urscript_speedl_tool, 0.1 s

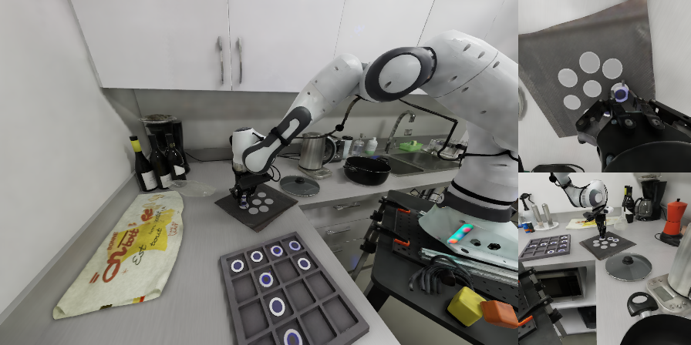R -60 472 610, 0 100 0, -84 0 -54, 35. Camera 498, 1 46 89, 100 -2 0

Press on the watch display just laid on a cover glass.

speedl(in_tool([0.000, 0.000, 0.000, 0.00, 0.00, 0.00]), a=5)
rq_move(254)
